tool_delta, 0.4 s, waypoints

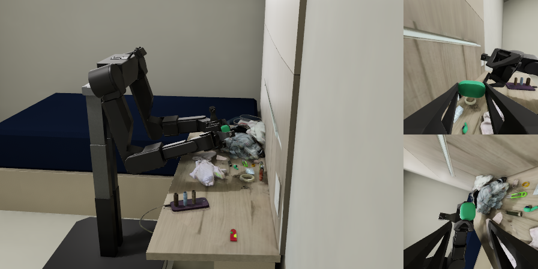R 93 628 1733, 44 10 89, 27 93 -24, 67. L 107 628 1802, 45 -21 -87, -88 8 -47, 48. Camera 824, 0 34 94, 100 0 0

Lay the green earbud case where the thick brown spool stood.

R497493560499499500501 L500500500500500500487
